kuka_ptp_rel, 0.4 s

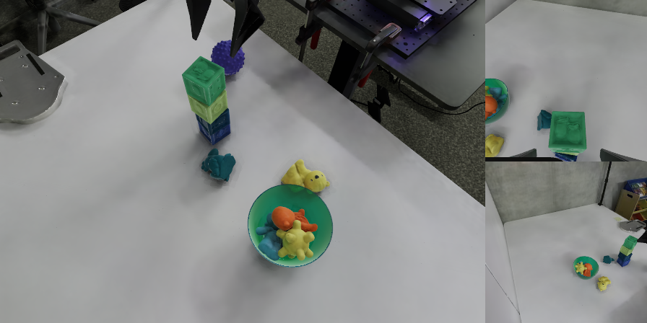R joints -16 113 82 -8 -26 -20, 515 -88 248, 79 22 -57, 28 -96 1, 74. Camera 756 258 627, -29 -34 -89, -75 66 -1

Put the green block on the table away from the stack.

PTP_REL {A1 1.24, A2 5.28, A3 3.32, A4 2.37, A5 0.95, A6 1.74}
